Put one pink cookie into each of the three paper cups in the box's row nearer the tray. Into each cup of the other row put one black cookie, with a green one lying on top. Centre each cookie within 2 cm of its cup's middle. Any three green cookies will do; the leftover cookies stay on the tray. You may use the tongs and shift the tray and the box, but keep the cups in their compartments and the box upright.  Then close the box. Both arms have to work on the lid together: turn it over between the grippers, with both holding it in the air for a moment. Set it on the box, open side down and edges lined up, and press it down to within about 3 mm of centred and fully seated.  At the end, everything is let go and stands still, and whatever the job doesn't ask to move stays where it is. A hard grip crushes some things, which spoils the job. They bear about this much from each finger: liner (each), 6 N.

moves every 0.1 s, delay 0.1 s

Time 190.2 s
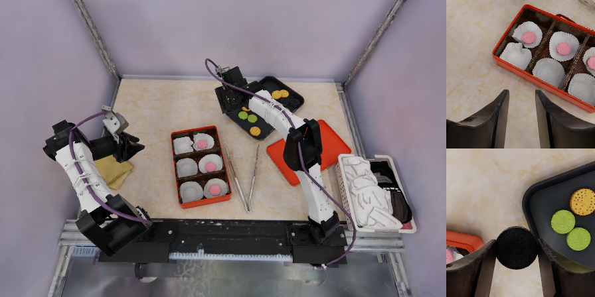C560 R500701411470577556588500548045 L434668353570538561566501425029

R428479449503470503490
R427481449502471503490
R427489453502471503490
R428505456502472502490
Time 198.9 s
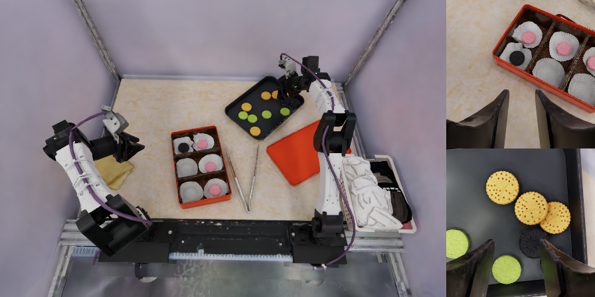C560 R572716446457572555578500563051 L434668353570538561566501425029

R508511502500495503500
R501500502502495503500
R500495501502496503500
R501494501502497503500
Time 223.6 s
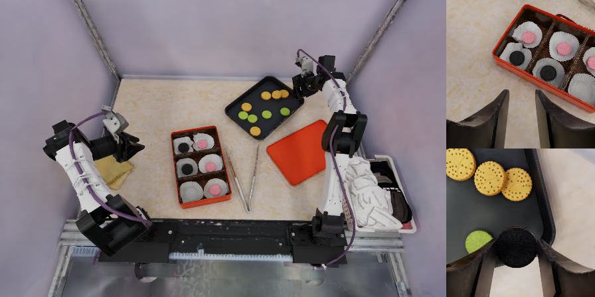C560 R583706440465574558586502551045 L434668353570538561566500425029

R433472442504479501490
R428484439504477500490
R429488441504477499490
R431488443506477499490
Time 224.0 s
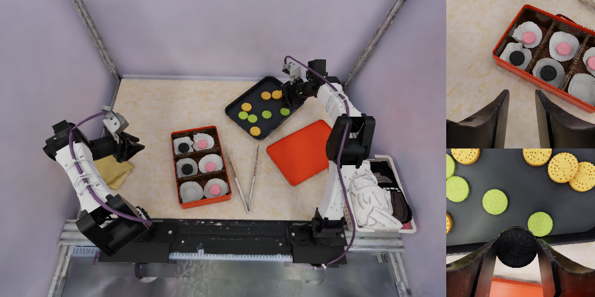C560 R565702422455575549577504564045 L434668353570538561566500425029

R433488443506478500490
R434489441506478500490
R434490441505479500490
R434491441505479500490
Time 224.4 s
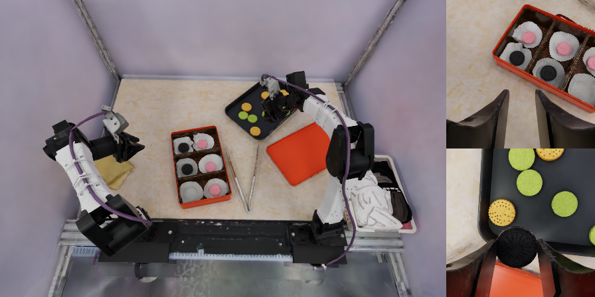C560 R541701400446576536559504580045 L434668353570538561566500425029

R435493440505480499490
R437496439504481499490
R439497439503482498490
R440498440503483498490
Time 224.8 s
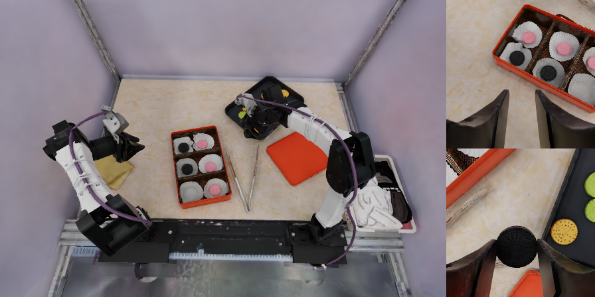C560 R522701382440576525542503591045 L434668353570538561566500425029

R441499440502484498490
R442500439502484498490
R442500439501485499490
R442502440501485499490
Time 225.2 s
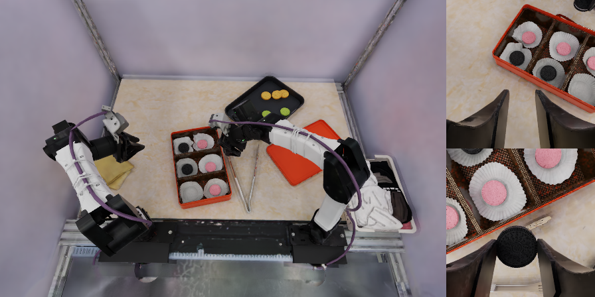C560 R500701359438578511519502598045 L434668353570538561566500425029

R440505442501485498490
R439512446501486498490
R439519449501486498490
R453521460501489498490
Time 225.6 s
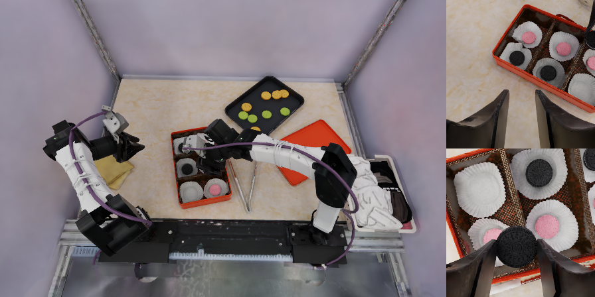C560 R483702342438578500502502600045 L434668353570538561566500425029

R463518472501492498490
R474509487502496500490
R480504495502499502490
R487503498
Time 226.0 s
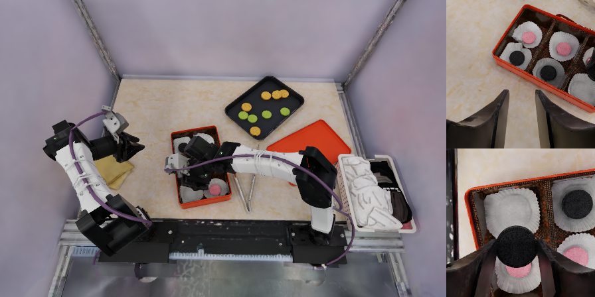C560 R473707331441580493493503600045 L434668353570538561566500425029

R489503499
R490503500
R491504500
R492504501
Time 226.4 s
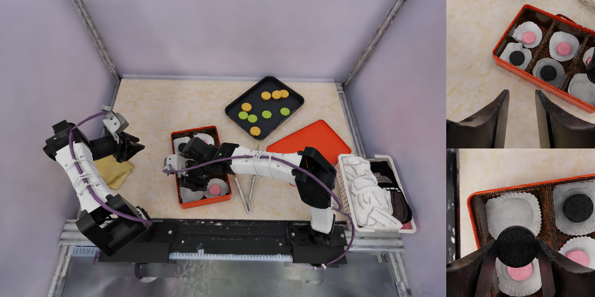C560 R472707330440580494493503600045 L434668353570538561566500425029

R492503501
R492503501
R492503501
R494501501
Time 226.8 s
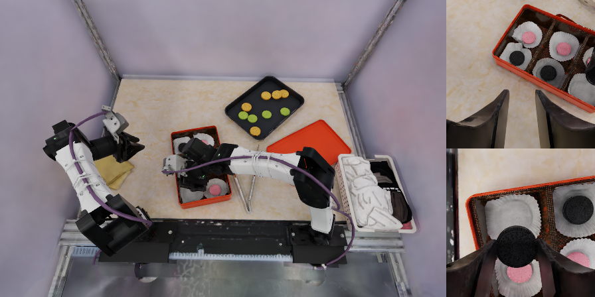C560 R471708331440580494493502600045 L434668353570538561566500425029

R497499501
R499498501
R500498500
hold
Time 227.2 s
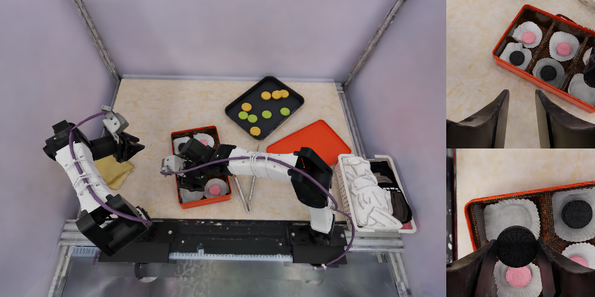C560 R470708331440579495493501600045 L434668353570538561566500425029

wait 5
R500505499
R499510499
R498521498500499499490
R498530497
R500538496
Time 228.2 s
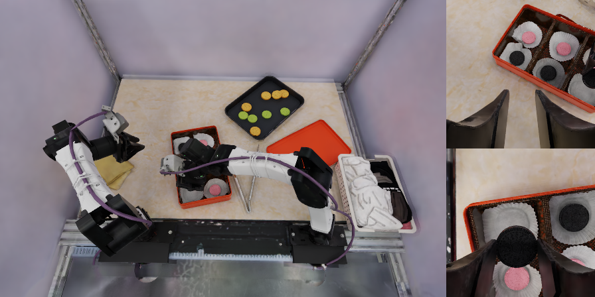C560 R468708331438578495493500600045 L434668353570538561566500425029

R504539495499499496490
R505536495499500496490
R504529496
R503526497
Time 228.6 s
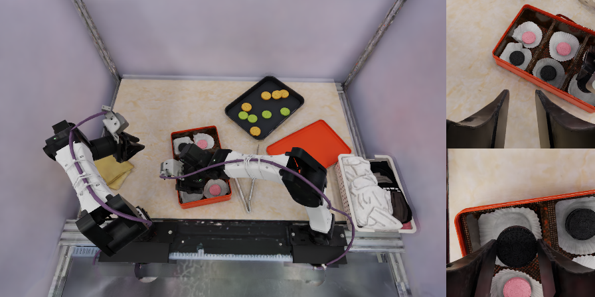C560 R467715331438579495492500600045 L434668353570538561566500425029

R505525497
R507526496499500497490
R508527496499500497490
R508526495499500496490
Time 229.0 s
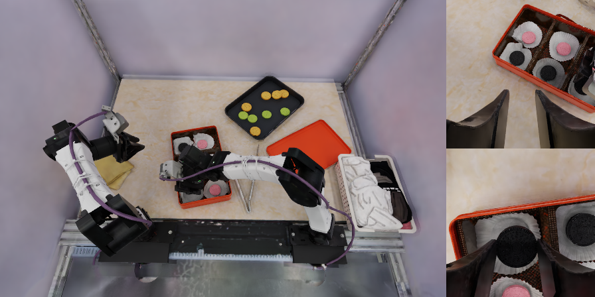C560 R466717331437578496492499600045 L434668353570538561566500425029

R507524496499500496490
R507523496498500496490
R508520496498500496490
R508519496498500496490
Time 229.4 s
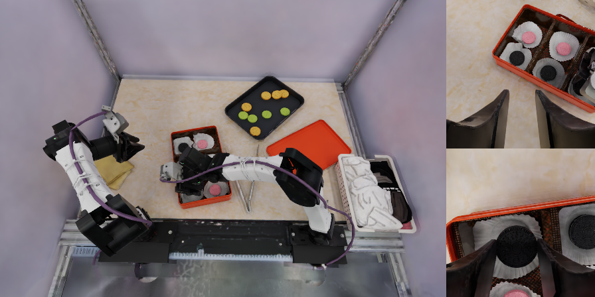C560 R466720331437578496492499600045 L434668353570538561566500425029

R509518495498500496490
R509517496498500496490
R509517496498500496490
R509518495498499496490
R509517496499499496490
R507512496499499497490
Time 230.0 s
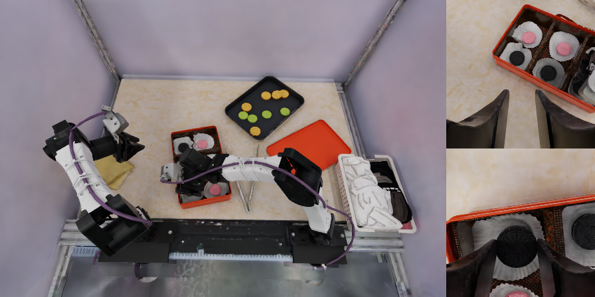C560 R467722330439579495493500600045 L434668353570538561566500425029

R503504498
hold
R498497500
R498497500
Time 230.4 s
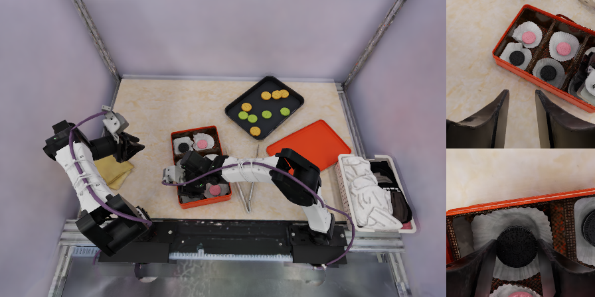C560 R469725330441580494492501600045 L434668353570538561566500425029

R498497500
R499497500
R499497500
R499497500
R499497500
R499497500
R499497500
R499497500
R499497500
R499497500
R499498500
R499498500
R499498500
R499498500
R499498500
R499498500500500501514
R499498500500500501506
R499498500
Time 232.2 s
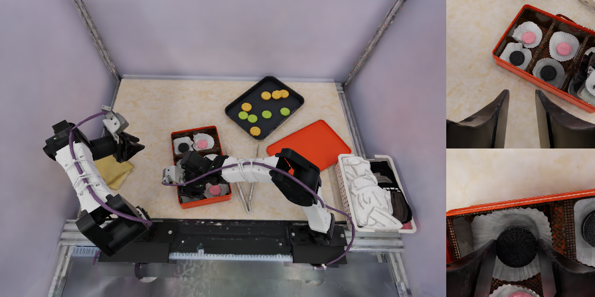C560 R468725330440580495492501600050 L434668353570538561566500425029

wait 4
R501497500
R501495500
R503482500
R505469501
R510449504500502500500
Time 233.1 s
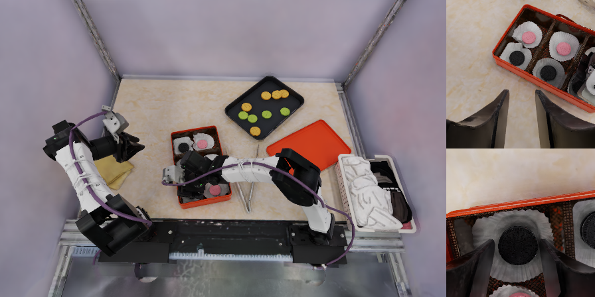C560 R468724330440580494492501600051 L434668353570538561566500425029

R513434509500503499500
R522434525500509499500
R533443539499515497500
R551469557498523494500
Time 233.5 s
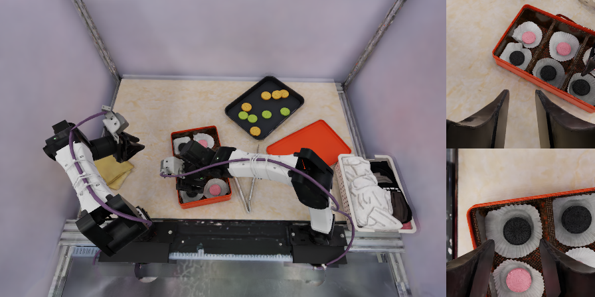C560 R470703332436577498494499600051 L434668353570538561566500425029

R562488570496529491500
R567501575496532491500
R569507574496533491500
R570511571496534492500
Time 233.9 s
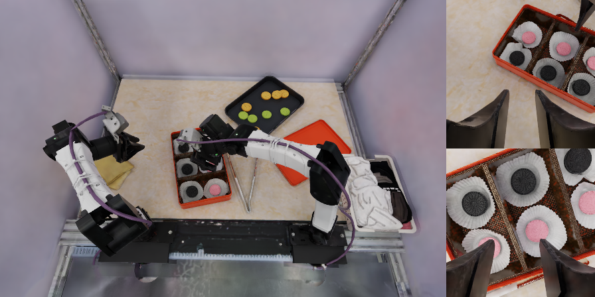C560 R487699355440579513522501598051 L434668353570538561566500425029

R571514568495534492500
R571515567495534493500
R571516567495534493500
R570517567494534493500
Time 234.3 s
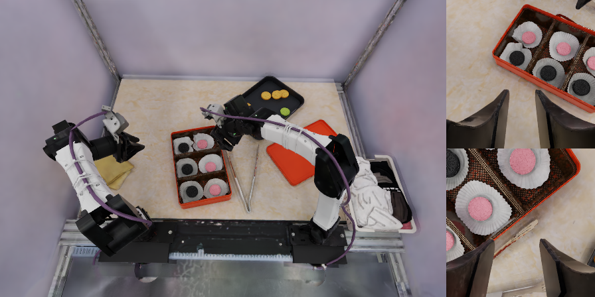C560 R506700376449581529551502586051 L434668353570538561566500425029

R568519568494534493500
R566521571494534493500
R567524570493534493500
R568526568492534493500
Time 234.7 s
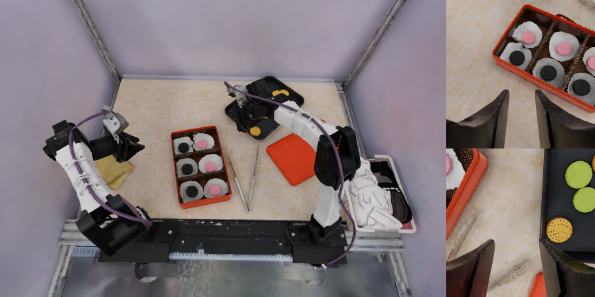C560 R525701398461582542575502566051 L434668353570538561566500425029

R568527566492533494500
R565535560492529494500
R562544553492524494500
R549548537492517495500
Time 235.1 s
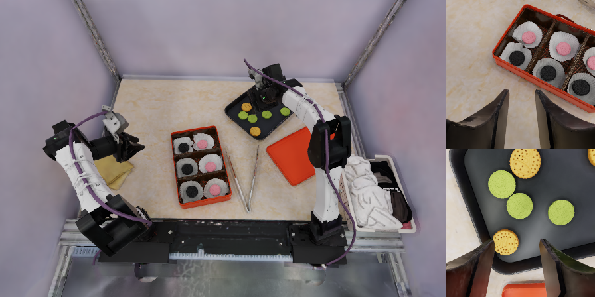C560 R542706420474583549590502543051 L434668353570538561566500425029

R539548525493511495500
R527538513494507496500
R518526510496505497500
R513517509498504497500
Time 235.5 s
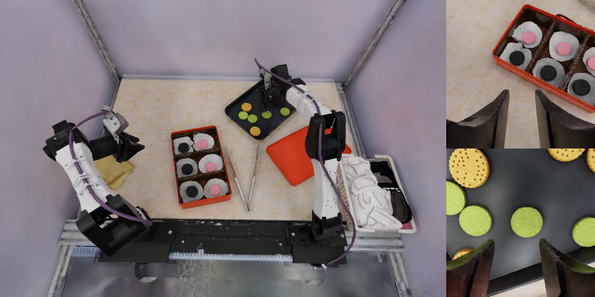C560 R550716425480586546593502536051 L434668353570538561566500425029

R512514509499503497500
R511514506498503497500
R511515506498503497500
R511515505498503497500
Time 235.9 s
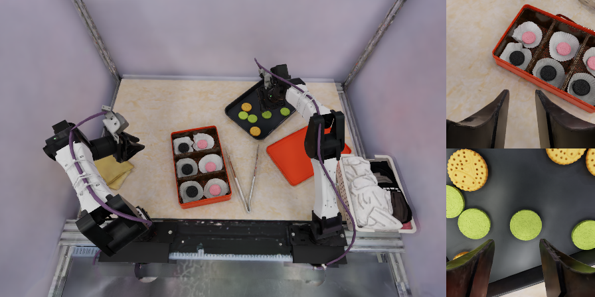C560 R550716426480586547593502536051 L434668353570538561566500425029

R512515505498503497500
R511515503497503497500
R509510502498502498500
R507503501
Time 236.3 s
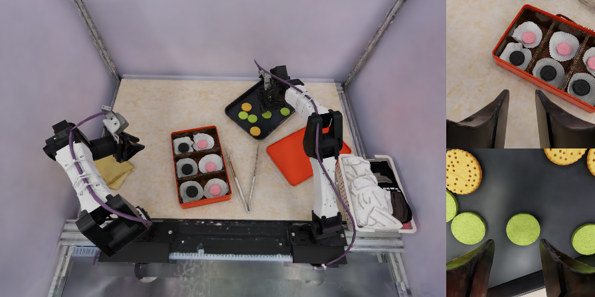C560 R552720427482587546594502535051 L434668353570538561566500425029

R503498499
R500497498
R499497498
R499497498
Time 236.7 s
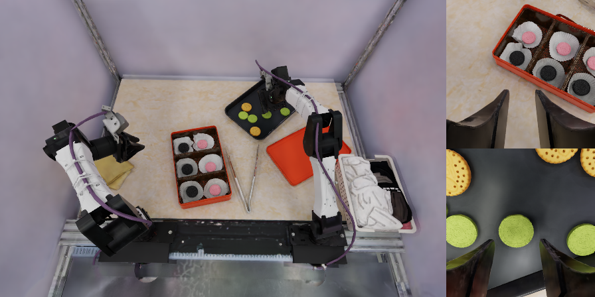C560 R553721427483587545594501534051 L434668353570538561566500425029

R499497498
R499496499
R499496500
R499496500
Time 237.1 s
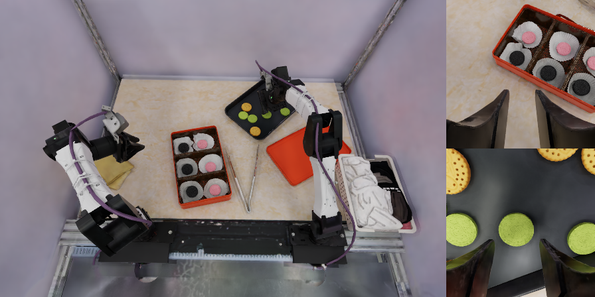C560 R553721427483588545594501534051 L434668353570538561566500425029

R499496501
R499496501
R500496501
R500496501
R500497501
R499497501
R499497501
R500497500
R500497500
R500497500
R500501501501501500509
R499505501501501500509
R499509502501501500507
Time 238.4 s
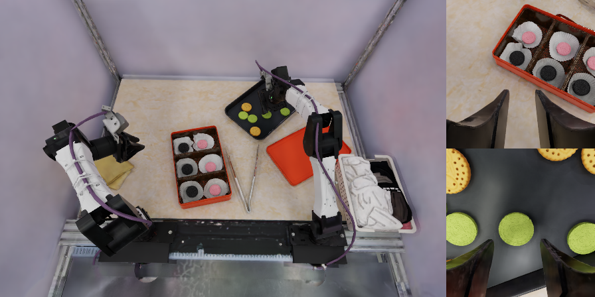C560 R553721427483588545594501534056 L434668353570538561566500425029

R499513502
R499517502
R499519501
R499522499
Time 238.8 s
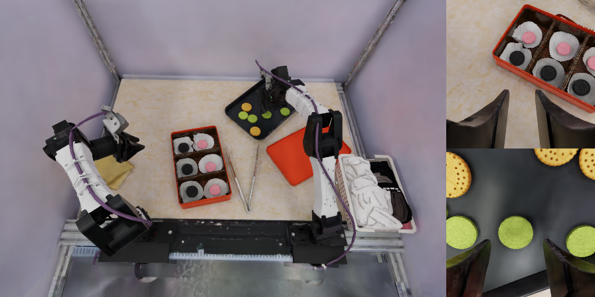C560 R553721428482587547594501534059 L434668353570538561566500425029

R499525499
R499526498
R499526497
R499528496497500500500
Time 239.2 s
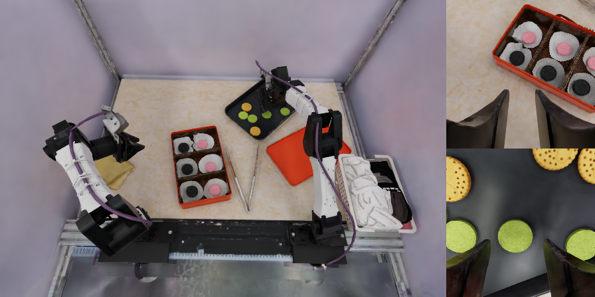C560 R552721429482586548594500534059 L434668353570538561566500425029

R499528495496500499500
R499528495496500499500
R500527495496501499500
R499527495496501499500
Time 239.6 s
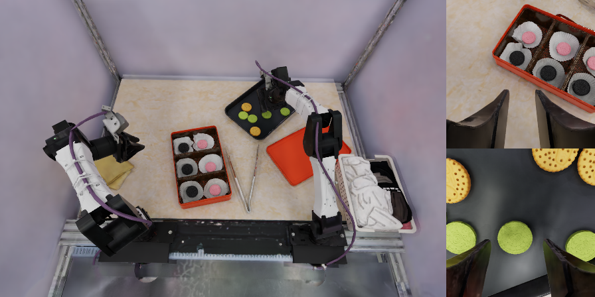C560 R552721429482586549594500534059 L434668353570538561566500425029

R499527495496500499500
R499527495496500499500
R499526495496500499500
R500524494496500499500
R500516495497500500500
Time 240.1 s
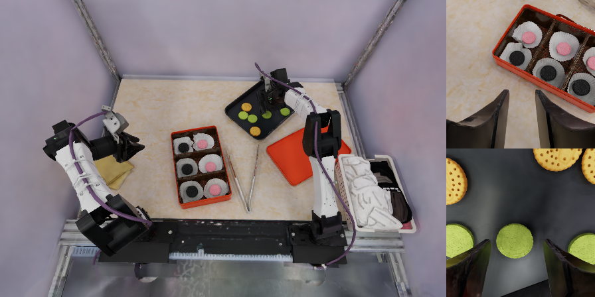C560 R552725429483586547594501534059 L434668353570538561566500425029

R499504498
R499501499
R499501498
R500501497
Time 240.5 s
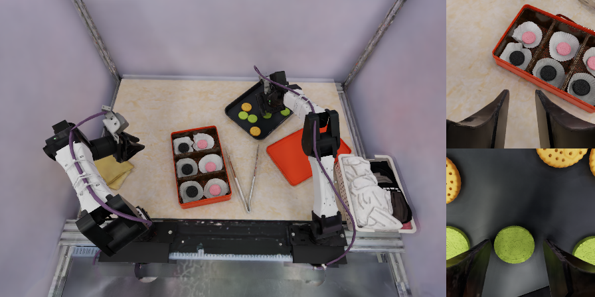C560 R553727429483587547594500534059 L434668353570538561566500425029

R500501497
R500501497
R500501497
R500501497
R500501497499500500474
R500501497499500500474
R499501497498500500480
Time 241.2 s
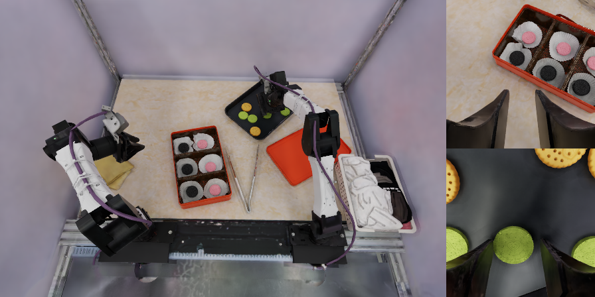C560 R553727429483586547594500533043 L434668353570538561566500425029

R499501496498500500491
R499501496498500500491
R499501496498500500491
R499501496
R499501496
R500495496
R500489496
R499472495
R498455495
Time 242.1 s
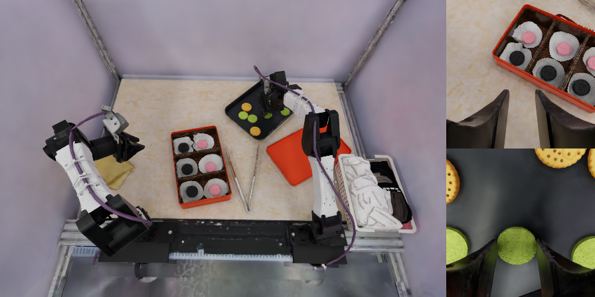C560 R553727428484588546594500533043 L434668353570538561566500425029

R489434494501497501490
R478416497506495502490
R460411490509491503490
R447408482510488504490
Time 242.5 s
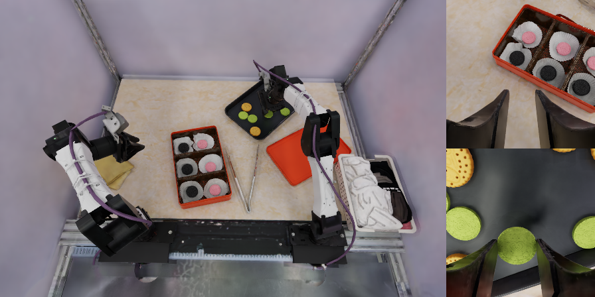C560 R549718424484591539593501536043 L434668353570538561566500425029

R434415475512485505490
R427422473513484506490
R423439470514483507490
R421453469513483508490
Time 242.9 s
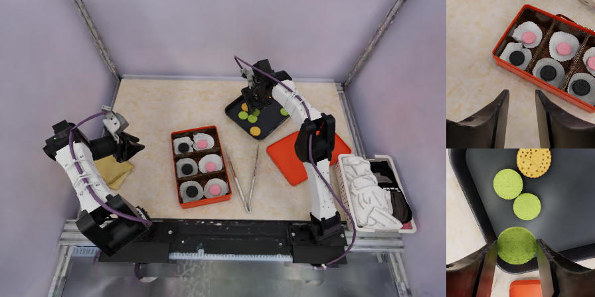C560 R531705414477589538587502549043 L434668353570538561566500425029

R420463469513483509490
R418467473514483510490
R416466476515484511490
R414464477516484513490
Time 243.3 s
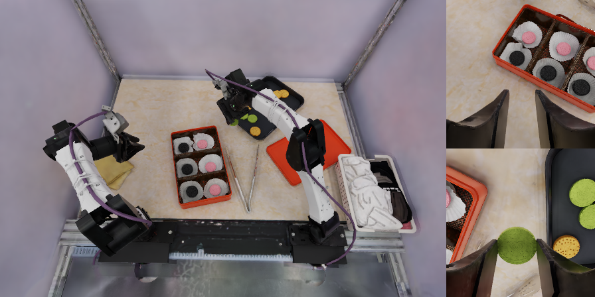C560 R507704400468588534576503565043 L434668353570538561566500425029

R413467477515484513490
R412470479515484513490
R413482483513484513490
R416496484512485512490
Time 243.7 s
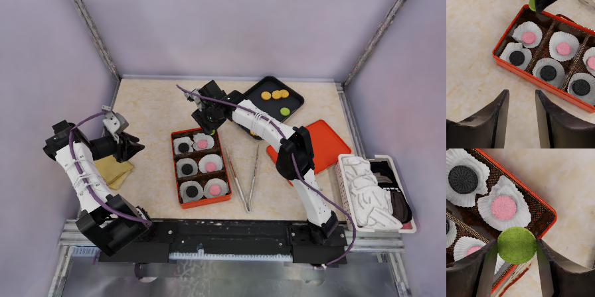C560 R482701386457584532562503578043 L434668353570538561566500425029

R431507489509488510490
R444508494508490509490
R459496503509493509490
R468484510509495510490
